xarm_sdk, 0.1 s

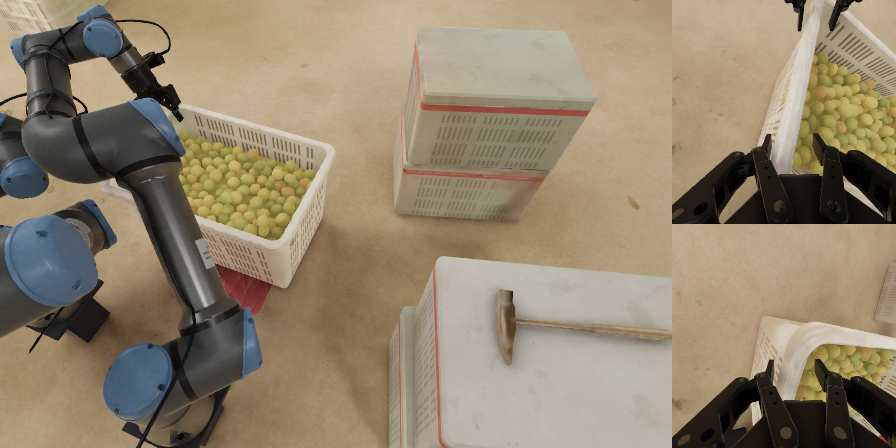R 539 334 275, 6 -43 -90, 44 -80 41, 56. L 322 282 281, 54 -13 -83, 44 -80 41, 56. Camera 42 -585 1073, 48 32 -82, 56 -83 0
right.set_servo_cartesian([538.7, 334.2, 275.5, 155.6, 8.3, 25.1])
right.set_gripper_position(544)
left.set_servo_cartesian([321.8, 282.0, 280.7, 153.9, -21.7, 39.1])
left.set_gripper_position(547)

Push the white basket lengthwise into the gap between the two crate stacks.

right.set_servo_cartesian([540.5, 331.5, 277.5, 155.6, 8.3, 25.1])
right.set_gripper_position(547)
left.set_servo_cartesian([322.4, 281.0, 280.9, 153.9, -21.7, 39.1])
left.set_gripper_position(545)
